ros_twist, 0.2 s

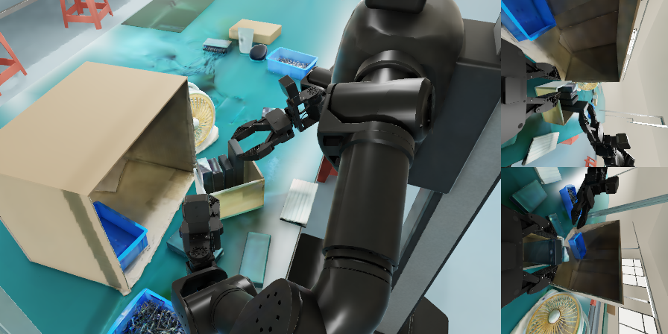R 336 -10 190, 67 66 -34, 70 -71 1, 66. L 351 171 173, 47 -85 -24, -88 -48 0, 30. Camera 7 705 872, 27 -67 -69, -93 -38 0

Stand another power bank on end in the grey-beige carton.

right_twist: {linear: {x: 0.004, y: -0.007, z: -0.067}, angular: {x: 0.00, y: -0.04, z: -0.02}}
right_gripper: {position: 0.047}
left_twist: {linear: {x: 0.000, y: 0.000, z: 0.000}, angular: {x: 0.00, y: 0.00, z: 0.00}}
left_gripper: {position: 0.030}
